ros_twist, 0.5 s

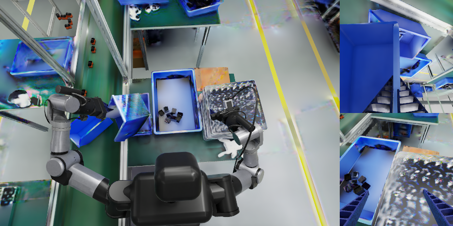R 442 -320 315, 78 22 -58, 26 -96 -1, 103. L 449 305 370, 20 -39 -90, 93 38 4, 8. Camera 75 -1 1278, 34 -2 -94, -7 -100 0

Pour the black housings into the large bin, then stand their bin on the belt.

right_twist: {linear: {x: 0.000, y: 0.000, z: 0.000}, angular: {x: 0.00, y: 0.00, z: 0.00}}
right_gripper: {position: 0.103}
left_twist: {linear: {x: -0.050, y: 0.142, z: -0.160}, angular: {x: 0.41, y: 0.33, z: 0.26}}
left_gripper: {position: 0.000}
